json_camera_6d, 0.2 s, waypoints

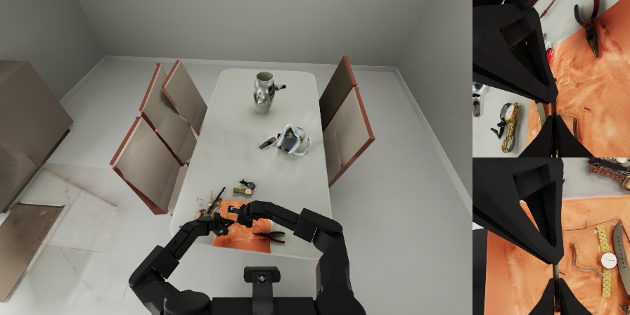R 13 323 1173, -46 51 73, 15 -76 63, 4. L -23 328 1180, 86 0 51, -7 99 11, 4. Camera 1200, -3 -64 -77
{"right": {"position": [0.013, 0.323, 1.173], "rotation": [-0.875, -0.396, -0.278, 0.147, -0.765, 0.627], "gripper": 0.004}, "left": {"position": [-0.023, 0.328, 1.180], "rotation": [0.504, 0.129, -0.854, -0.068, 0.992, 0.109], "gripper": 0.004}}

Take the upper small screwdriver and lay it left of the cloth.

{"right": {"position": [0.011, 0.322, 1.172], "rotation": [-0.876, -0.390, -0.283, 0.138, -0.766, 0.628], "gripper": 0.027}, "left": {"position": [-0.026, 0.328, 1.183], "rotation": [0.516, 0.123, -0.848, -0.070, 0.992, 0.101], "gripper": 0.000}}
